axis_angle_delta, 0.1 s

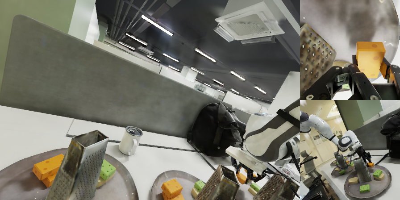R 551 -244 65, 0 -37 -93, 100 9 -3, 41. Camera 312 513 346, 88 -45 -16, -37 -86 36

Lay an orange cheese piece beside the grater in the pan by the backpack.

position: -2.4 2.3 -1.2; rotation: 0.36 -0.93 -0.05 1.9; gripper: 0.0
